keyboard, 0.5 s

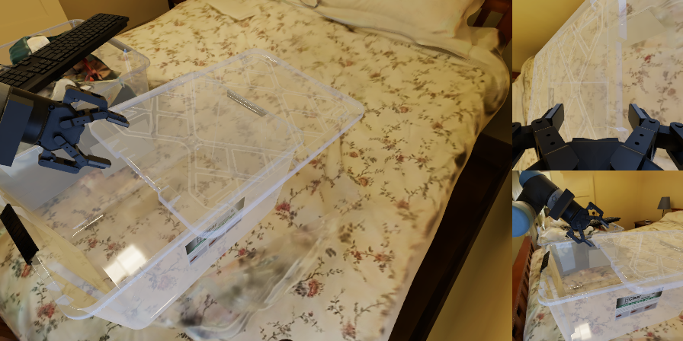R -253 394 371, 71 67 22, -49 69 -53, 75. Camera 718, 0 79 62, 100 0 0

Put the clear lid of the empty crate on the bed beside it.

> f1 x1
